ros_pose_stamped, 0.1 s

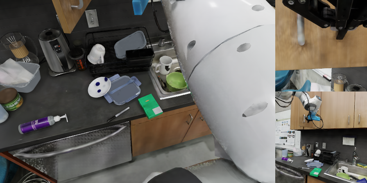R 559 -22 702, 52 70 -48, 81 -59 2, 1. Camera 0 19 927, 57 -21 -79, -34 -94 1
pose: {position: {x: 0.5593, y: -0.0224, z: 0.7017}, orientation: {x: -0.766, y: -0.395, z: -0.457, w: 0.221}}
gripper: {position: 0.0006}

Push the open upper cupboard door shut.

pose: {position: {x: 0.5767, y: 0.0060, z: 0.6762}, orientation: {x: -0.791, y: -0.352, z: -0.457, w: 0.202}}
gripper: {position: 0.0004}
